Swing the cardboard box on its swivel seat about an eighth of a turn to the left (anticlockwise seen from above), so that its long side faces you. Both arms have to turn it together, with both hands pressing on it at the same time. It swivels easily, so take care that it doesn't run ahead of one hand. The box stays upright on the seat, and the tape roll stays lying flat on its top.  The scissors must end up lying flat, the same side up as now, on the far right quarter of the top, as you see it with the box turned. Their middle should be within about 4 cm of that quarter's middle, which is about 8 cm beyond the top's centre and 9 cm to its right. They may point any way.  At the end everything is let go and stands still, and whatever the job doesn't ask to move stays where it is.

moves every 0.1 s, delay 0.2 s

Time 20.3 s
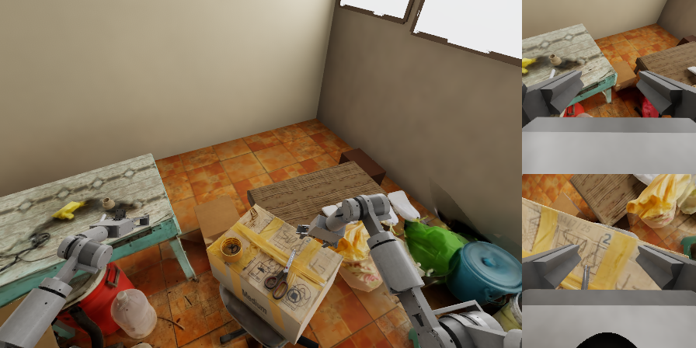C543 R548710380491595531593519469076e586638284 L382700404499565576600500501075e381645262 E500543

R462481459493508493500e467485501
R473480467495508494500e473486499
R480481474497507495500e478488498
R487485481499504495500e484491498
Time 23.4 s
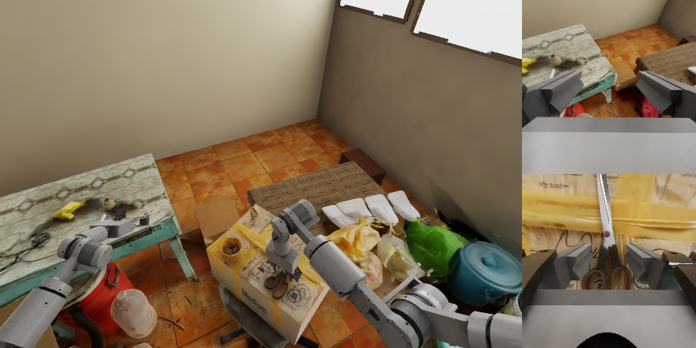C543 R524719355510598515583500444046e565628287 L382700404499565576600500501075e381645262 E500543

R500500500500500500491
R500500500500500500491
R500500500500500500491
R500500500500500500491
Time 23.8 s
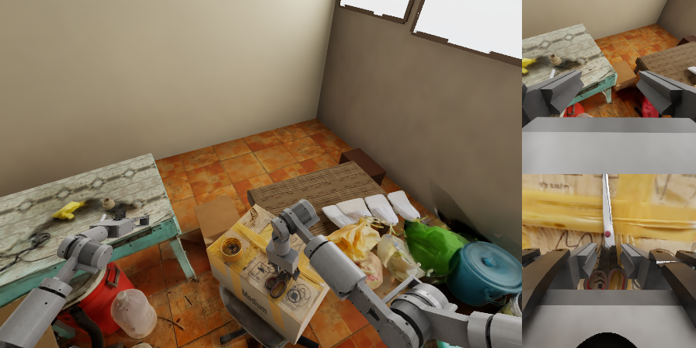C543 R524719355510598515583500444033e565628287 L382700404499565576600500501075e381645262 E500543

R500500500500500500495
R500500500500500500495
R500500500500500500495
R500500500500500500506
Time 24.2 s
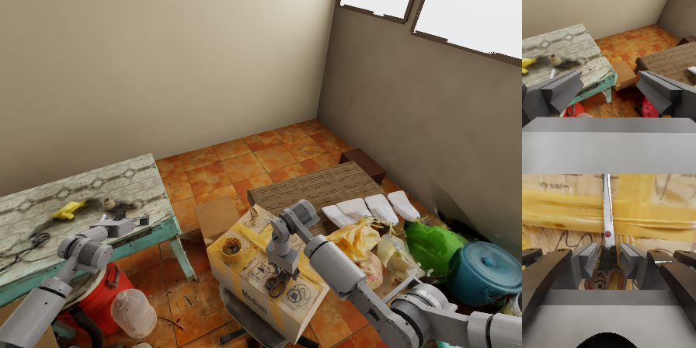C543 R524719355510598515583500444031e565628287 L382700404499565576600500501075e381645262 E500543

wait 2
R500493500
R500486500
R500479500
R500473500e508501512
R500483500e510502512
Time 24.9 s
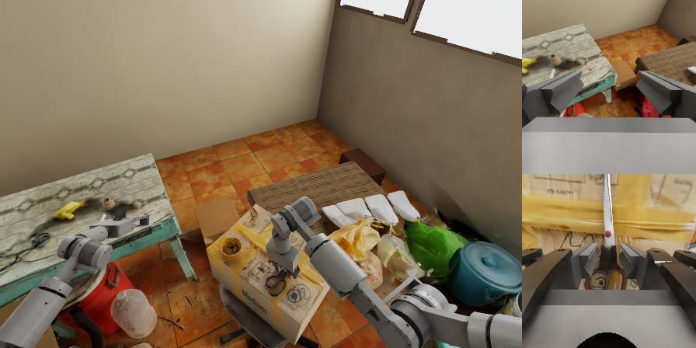C543 R523714355510598514583500444031e566628287 L382700404499565576600500501075e381645262 E500543

R500496500
hold
hold
hold
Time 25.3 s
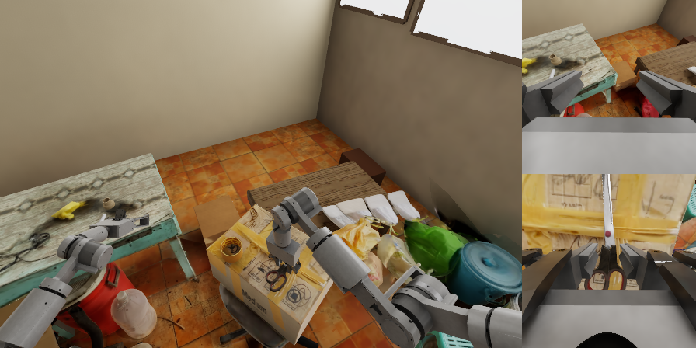C543 R523708356510598515583501444031e568629290 L382700404499565576600500501075e381645262 E500543

R501501501e500500501
R503502504500496500500e504501503
R507504508499490500500e509503506
R511505511499487500500e513504508
R513506514499484500500e518506510
R515507516499481501500e521506511
R518506517499479501500e524506511
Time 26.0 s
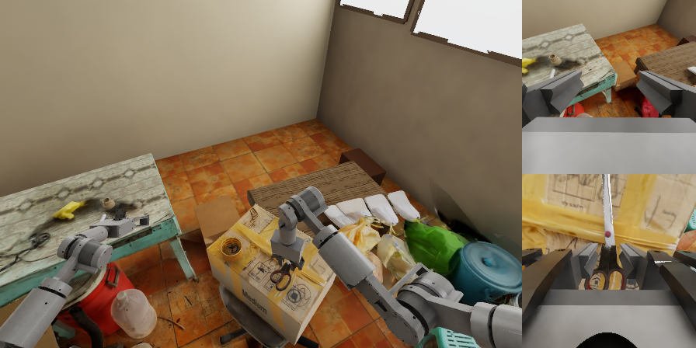C543 R527710359508599515591499459031e572630292 L382700404499565576600500501075e381645262 E500543

R521506517500478500500e525506511
R521506518500478500500e526505511
R520505517500478501500e526504511
R519503516501479501500e526504509
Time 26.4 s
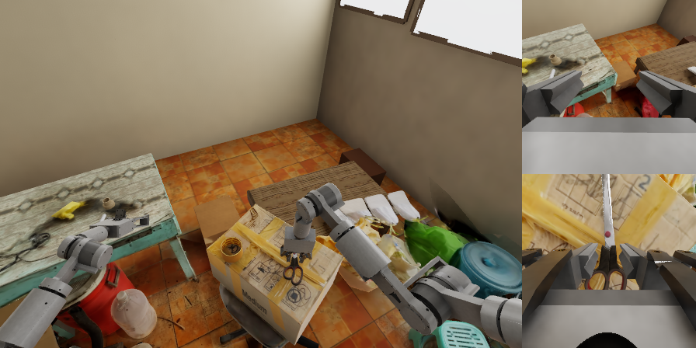C543 R534713366502599515600499491031e582632296 L382700404499565576600500501075e381645262 E500543

R519502514501481500500e524503508
R518502512501483500500e521502507
R514501510502486500500e518502505
R510500507501489500500e514501503
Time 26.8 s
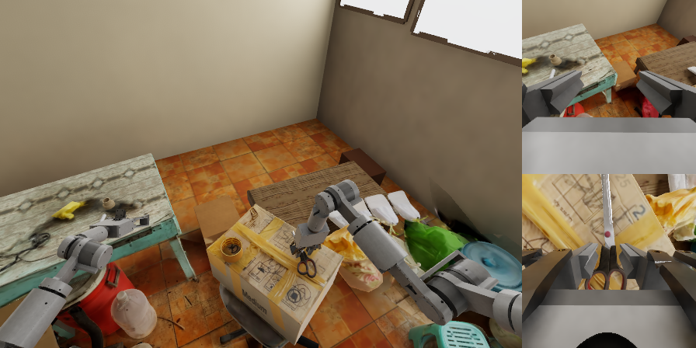C543 R543714372496599515597500523031e592634300 L382700404499565576600500501075e381645262 E500543

R506500504500494500500e508500503
R502500501e503500500
hold
hold
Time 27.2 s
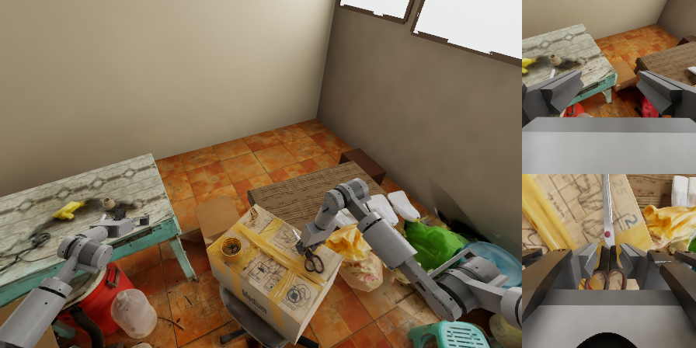C543 R546714374494599516593500536031e597634302 L382700404499565576600500501075e381645262 E500543

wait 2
R500502500
R500503500
R500502500
R500503500
R500503501
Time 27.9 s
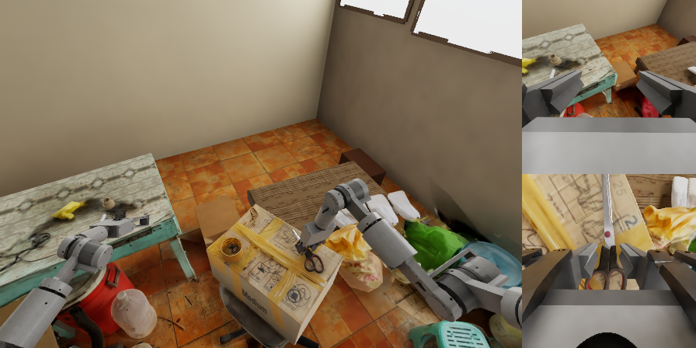C543 R546714375494598516593500536031e597634302 L382700404499565576600500501075e381645262 E500543

R500502500
R500503500
R500504500
R500502500
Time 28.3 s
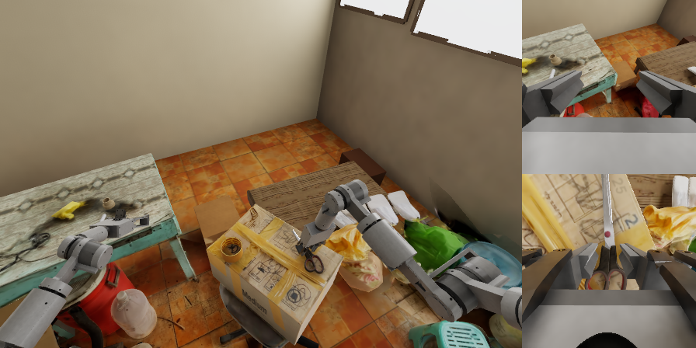C543 R546716375494598516593500536031e597634301 L382700404499565576600500501075e381645262 E500543

R500502500
R500503500
R500503500
R500503500
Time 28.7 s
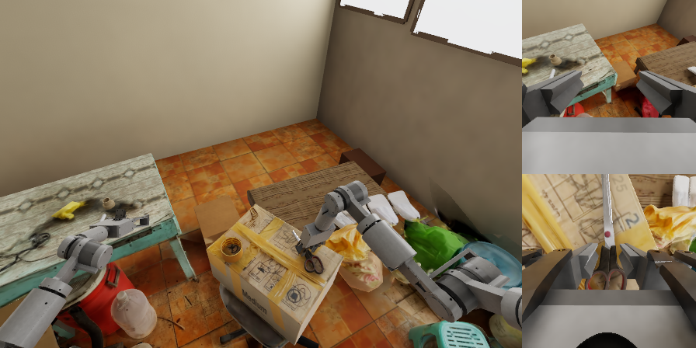C543 R546717375494598516593500536031e597634301 L382700404499565576600500501075e381645262 E500543

R500503500
R500502500
R500502501
R500500500
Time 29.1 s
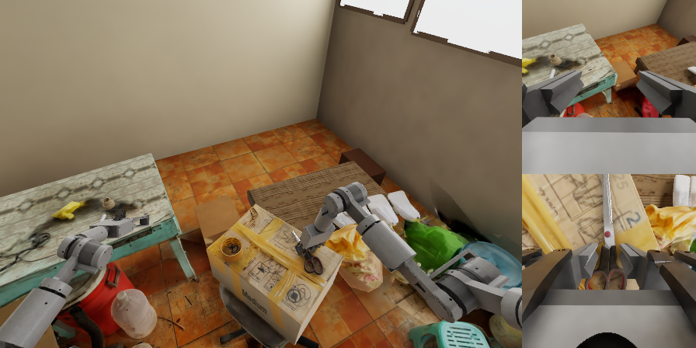C543 R546718375494598516593500536031e597634301 L382700404499565576600500501075e381645262 E500543

R500500500
hold
R500500500
hold
R500499500500500500540 L500500500500500500460
R500500500500500500540 L500500500500500500460
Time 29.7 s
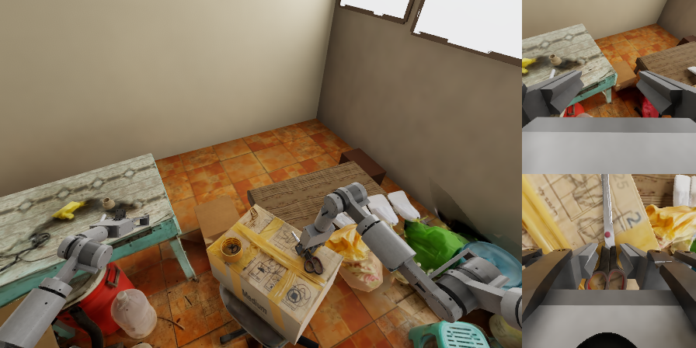C543 R546718375494598516593500536031e597634301 L382700404499565576600500501075e381645262 E500543

R500500500500500500534 L500501500500500500460
R500500500500500500515 L500500500500500500460
L500500500500500500476
L500500500500500500492
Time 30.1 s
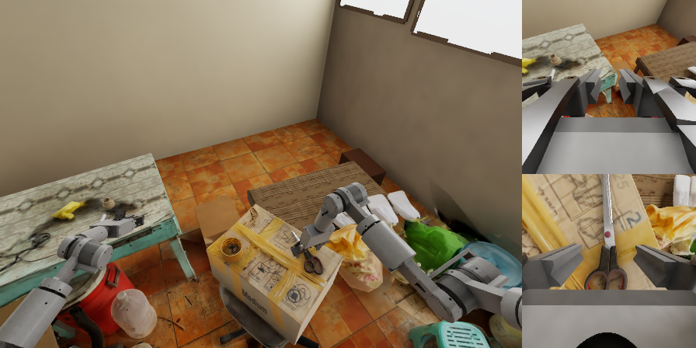C543 R546718375494598516593500536072e597634301 L382700404499565576600500501017e381645262 E500543

hold
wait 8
L510502499499501500500e503500501
L538507497496506499500e511501507
L574511494492512498500e522502514
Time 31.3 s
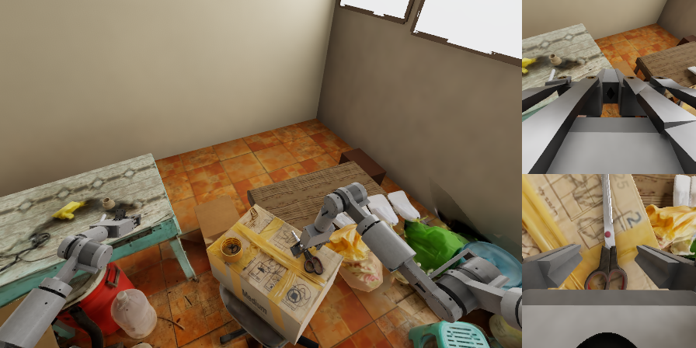C543 R546718375494598516593500536073e597634301 L382700404499565576600500501000e382645262 E500543

L606509489489517499500e531501521
L628503479488523500500e539499525
L640494468488528500500e544496527
L641484456488531502500e547493528
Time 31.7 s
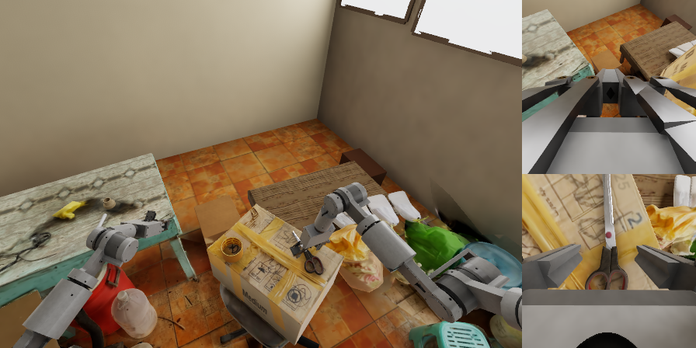C543 R546718375494598516593500536073e597634301 L410704401511573567599499485000e389646267 E500543

L631476447490533504500e547489527
L616469443493533505500e545487524
L593466443496530506500e541486520
L571469447497526506500e535486515
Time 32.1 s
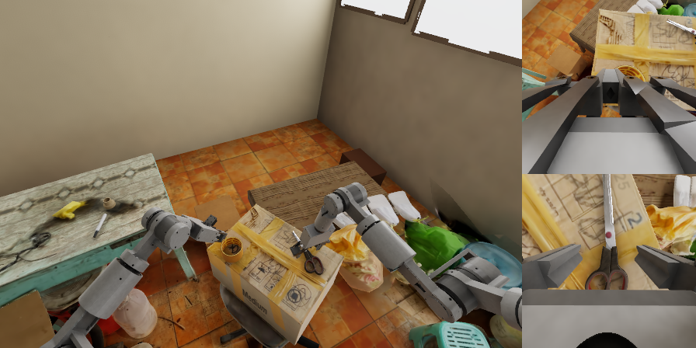C543 R546718375494598516593500536073e597634301 L475697379535585539578497438000e411642279 E500543

L547477459498521506500e527488512
L525486477500512504500e515493506
L509495492500504501500e508498499
L502499498e506500496
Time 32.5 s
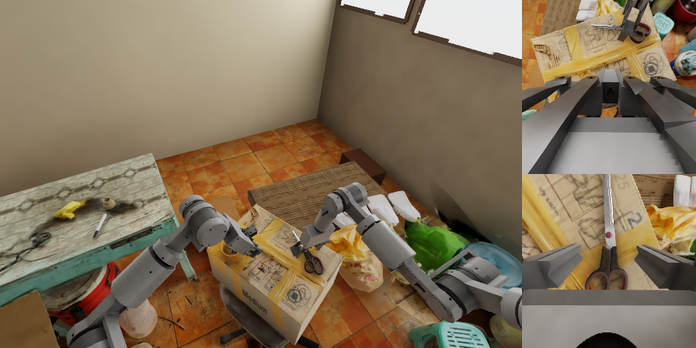C543 R546718375494598516593500536073e597634301 L502686359539589522552499414000e424637286 E500543

Le505500495
Le505500495
Le505500495
L501509501e499501498
L503531503e495503494
L504554504e492505491
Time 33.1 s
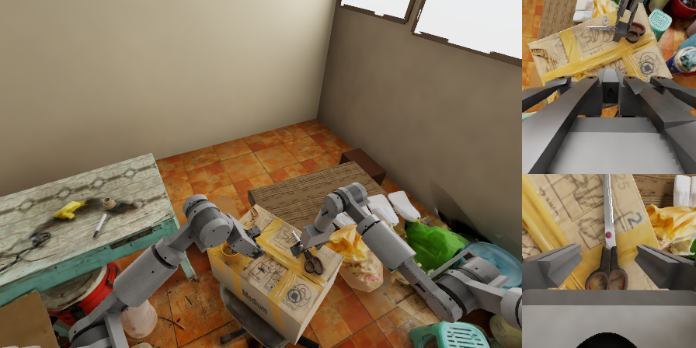C543 R546718375494598516593500536073e597634301 L503686357538590522550500413000e424637286 E500543

L500568500e490507488
L496562497e491506489
L495544496e493504492
L498516498e497502497
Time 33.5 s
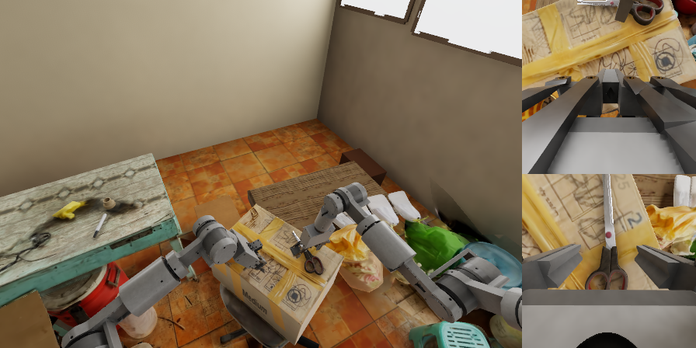C543 R546718375494598516593500536073e597634301 L504708358539590521550499413000e421638283 E500543

L500503499
hold
hold
hold
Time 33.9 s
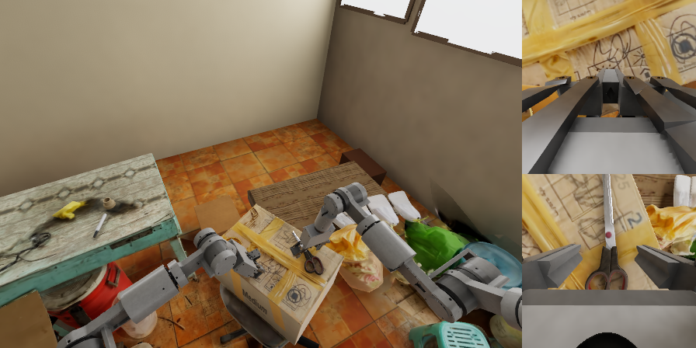C543 R546718375494598516593500536073e597634301 L503716357538590521550499413000e420639282 E500543

R500503500 L500502500
R500508500 L500505501
R500508500 L501506501e489500511
R500507500 L502506500e486499514
R500505501 L501505501
R500503501 L501504502
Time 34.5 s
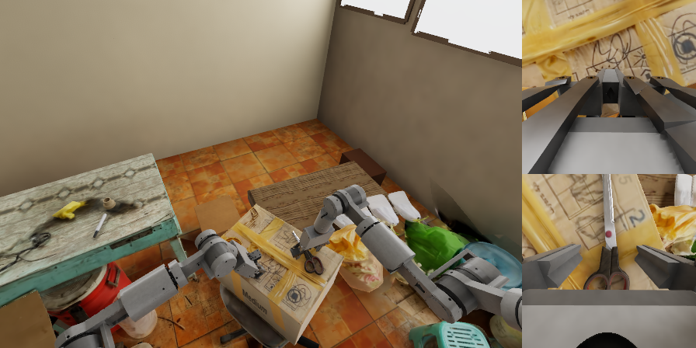C543 R546721375494598516593500536073e597634301 L504718357538590521550499413000e418639284 E500543

R500502500 L501503501
R500502500
L500501500
L501502500
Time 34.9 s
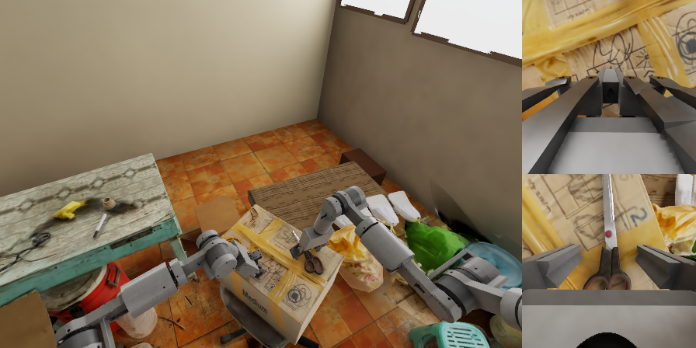C543 R546722375494598516593500536074e597634301 L504719358539590521550499413000e417639286 E500543

R500501502501498500500 L502502500
R500501504502497501500 L502501499500498500500
R500501506502496501500 L503500498
R500501506502495501500 L504501497500498500500e490498511
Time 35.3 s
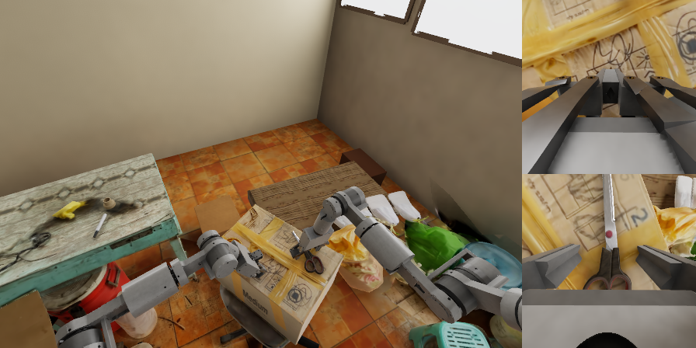C543 R546722376493598517592499538074e597634301 L505719358539590522550499414000e417638286 E500543

R500500508503493502500 L505501497500496500500e489498514
R500500509504492502500 L503502499501496501500
R499500511505490503500 L507501497501496500500
R498499513505489503500 L508501497500495500500e501497507
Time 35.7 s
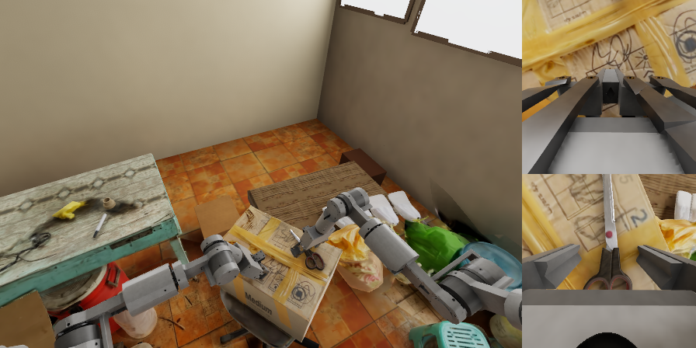C543 R546722379489597521588500547075e600635301 L507719358538589524555499417000e415638289 E500543

R498500512505489503500 L509502497500494500500e501495512
R498500511505490504500 L508502499500495501500
R499500509504493503500 L506501499500497501500
R498502508503494503500 L506500498500497500500
